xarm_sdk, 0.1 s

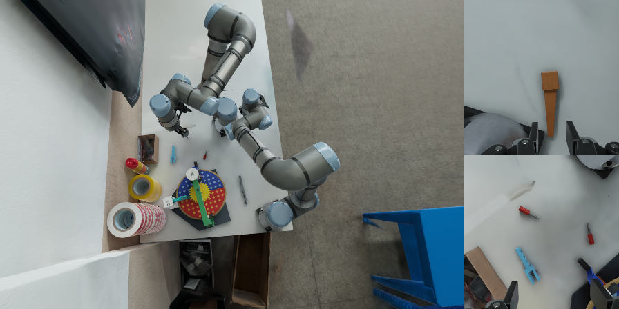R 286 -260 270, -1 0 -100, -63 77 1, 74. L -106 -241 87, -3 -2 -100, -33 94 -1, 31. Camera 219 244 1429, -11 -24 -96, -91 42 0
right.set_servo_cartesian([285.7, -260.4, 270.3, 179.6, -0.1, -140.7])
right.set_gripper_position(720)
left.set_servo_cartesian([-105.7, -241.4, 87.0, -179.3, -2.0, -160.8])
left.set_gripper_position(304)

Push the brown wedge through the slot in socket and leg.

right.set_servo_cartesian([285.6, -260.4, 270.2, 179.6, -0.1, -140.7])
right.set_gripper_position(721)
left.set_servo_cartesian([-106.7, -241.1, 66.6, -179.3, -2.1, -160.8])
